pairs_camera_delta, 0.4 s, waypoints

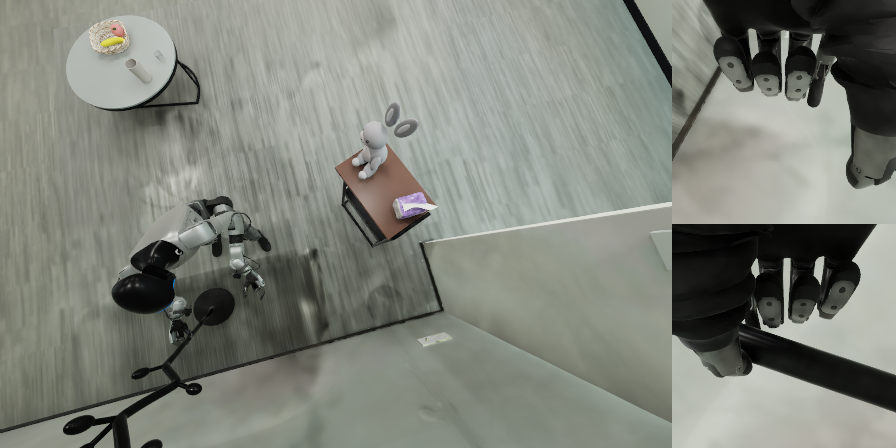R -651 515 952, 82 55 18, 48 -82 32, 18, tips -11 -87 131, -12 -120 135, -3 -86 84, 11 -90 81, 23 -97 75. L -376 326 966, -9 91 -41, 82 30 49, 61, tips -2 65 139, -3 143 139, 9 90 84, 21 93 81, 32 98 73. Camera 1760, 0 -16 -99

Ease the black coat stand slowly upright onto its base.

R: position x=-166 y=-1 z=-11 rotation rx=-0.2 ry=+14.2 rz=+8.6 grip=-18 index index_x=+0 index_y=+0 index_z=+0 middle middle_x=+0 middle_y=+0 middle_z=+0 | L: position x=+0 y=+0 z=+0 grip=+3 thumb thumb_x=+0 thumb_y=+0 thumb_z=+0 index index_x=+0 index_y=+0 index_z=+0 middle middle_x=+0 middle_y=+0 middle_z=+0
